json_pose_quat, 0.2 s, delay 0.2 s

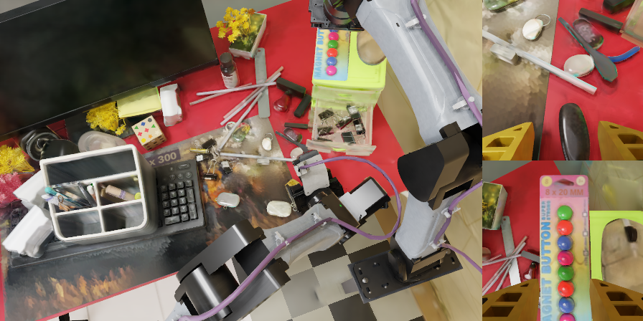R 430 -256 290, 47 -24 -85, -46 -89 -1, 32. L 240 -129 30, 78 5 -63, 8 -100 2, 42. Camera 0 3 865, 37 -2 -93, -32 -94 -11
{"right": {"position": [0.430, -0.256, 0.290], "rotation": [0.061, 0.934, -0.231, 0.265], "gripper": 0.032}, "left": {"position": [0.240, -0.129, 0.030], "rotation": [0.009, -0.902, -0.038, -0.431], "gripper": 0.042}}

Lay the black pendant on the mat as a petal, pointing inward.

{"right": {"rotation": [0.061, 0.934, -0.232, 0.265], "gripper": 0.033}, "left": {"position": [0.236, -0.135, 0.030], "rotation": [0.004, -0.902, -0.037, -0.431], "gripper": 0.041}}
